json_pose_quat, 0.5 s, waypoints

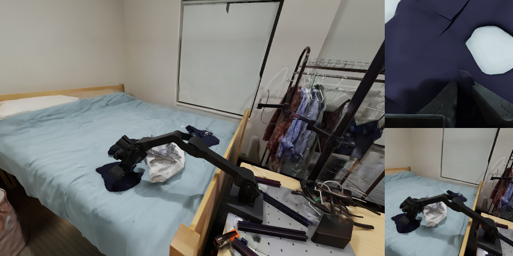R 627 113 30, 54 9 -84, 9 -99 -5, 7. Camera 77 513 599, 35 -84 -41, -90 -43 9
{"arm": {"position": [0.627, 0.113, 0.030], "rotation": [0.038, -0.958, -0.036, -0.282], "gripper": 0.007}}

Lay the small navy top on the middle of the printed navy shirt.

{"arm": {"position": [0.620, 0.098, 0.217], "rotation": [0.036, -0.924, -0.053, -0.377], "gripper": 0.000}}
